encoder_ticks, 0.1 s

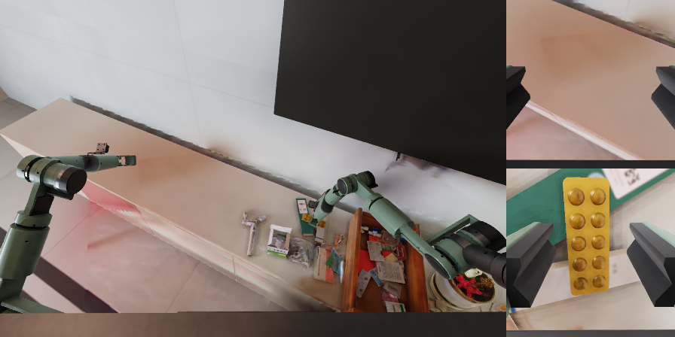R joints 129 -83 -106 -41 25 62 -46, 640 -283 66, 23 6 -97, 88 -45 18, 48. L joints 71 93 -90 -109 5 80 -17, 670 439 391, 72 -2 -69, 0 -100 2, 75. Torso joints 507. Base. Camera 103 0 1000, 66 -1 -75, -1 -100 1
3520,1102,841,1577,2335,2754,1521,48,2855,3110,1023,811,2103,2960,1850,75,507,0,0,2048

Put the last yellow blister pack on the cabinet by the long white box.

3481,1130,877,1439,2336,2858,1605,6,2855,3110,1023,811,2103,2960,1850,75,507,0,0,2048
